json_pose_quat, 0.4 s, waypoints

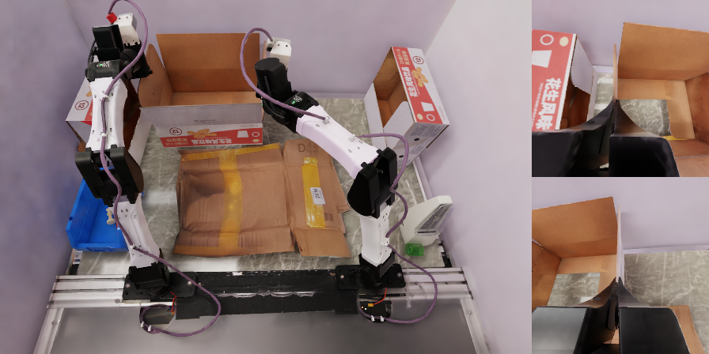R 503 -14 310, 96 1 -27, -2 -99 -11, 2. L 579 345 298, 88 -8 -47, -2 -99 14, 2. Camera -191 45 943, 50 -6 -86, -5 -100 4
{"right": {"position": [0.503, -0.014, 0.310], "rotation": [0.038, -0.795, 0.039, -0.604], "gripper": 0.002}, "left": {"position": [0.579, 0.345, 0.298], "rotation": [0.065, 0.858, 0.030, 0.509], "gripper": 0.002}}

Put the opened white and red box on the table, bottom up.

{"right": {"position": [0.512, -0.018, 0.332], "rotation": [0.054, -0.783, 0.045, -0.618], "gripper": 0.000}, "left": {"position": [0.588, 0.347, 0.327], "rotation": [0.074, 0.833, 0.027, 0.548], "gripper": 0.000}}
